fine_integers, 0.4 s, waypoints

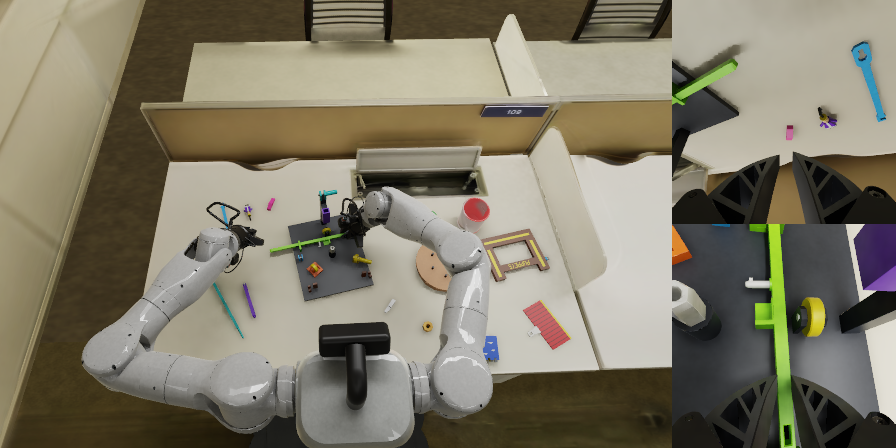R 541 -22 31, 9 46 -88, 97 15 18, 11. L 509 281 135, 62 -19 -76, 29 96 0, 20. Camera -106 45 1272, 48 -3 -87, -4 -100 1
54126,-2170,3067,-18068,-21933,-6328,1091,50936,28081,13492,3606,24066,-1368,2008

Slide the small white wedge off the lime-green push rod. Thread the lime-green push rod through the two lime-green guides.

54771,-4582,2943,-18278,-21972,-6232,2420,50926,28164,13559,3619,24069,-1347,2153
